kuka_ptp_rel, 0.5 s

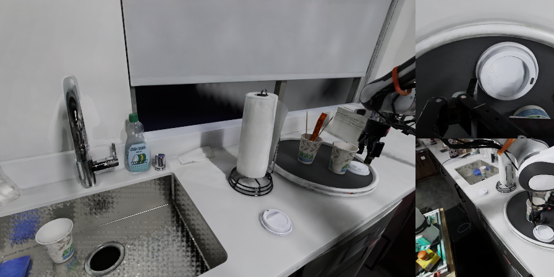R joints -23 29 -8 -104 9 132 -86, 564 -328 73, 2 3 -100, -76 65 1, 88. Camera 143 553 461, 83 -36 -42, -37 -93 5

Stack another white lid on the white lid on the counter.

PTP_REL {A1 -0.26, A2 0.20, A3 0.18, A4 0.36, A5 -0.04, A6 -0.38, A7 0.34}
GRIP(88.0)
